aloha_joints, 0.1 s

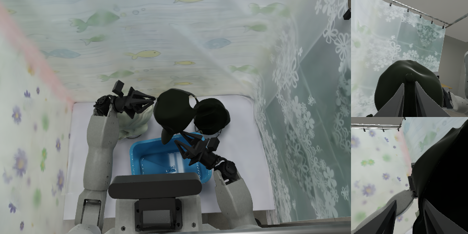R joints 28 -18 4 133 -41 -7 38, 368 -66 431, 53 76 37, 85 -44 -29, 40. L joints 11 9 -8 -99 43 29 80, 499 31 469, -14 -87 47, -94 26 20, 16. Camera 70 -33 1408, 36 -2 -93, -4 -100 0
[0.192, 0.165, -0.137, -1.729, 0.746, 0.504, 1.398, 0.18, 0.490, -0.307, 0.075, 2.326, -0.724, -0.125, 0.667, 0.44]

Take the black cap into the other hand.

[0.192, 0.165, -0.137, -1.729, 0.746, 0.504, 1.398, 0.00, 0.477, -0.299, 0.091, 2.323, -0.712, -0.128, 0.654, 0.45]
